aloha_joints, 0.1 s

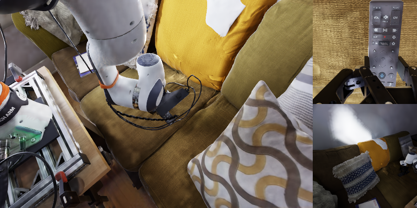R joints -31 61 0 -118 -64 180 -59, 414 -163 213, -1 -1 -100, -100 -2 1, 45. Camera 253 -470 893, 21 44 -87, 77 -63 -13
[-0.549, 1.068, 0.006, -2.068, -1.120, 3.140, -1.031, 0.51]

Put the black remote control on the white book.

[-0.559, 1.062, 0.012, -2.074, -1.118, 3.138, -1.036, 0.06]
